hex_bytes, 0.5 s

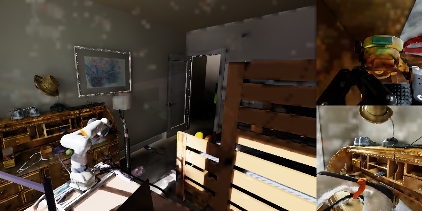R -744 838 1977, -39 63 67, -86 1 -51, 60. Camera 919, 0 23 97, 100 0 0

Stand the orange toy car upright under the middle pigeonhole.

7FE800801800800800C26
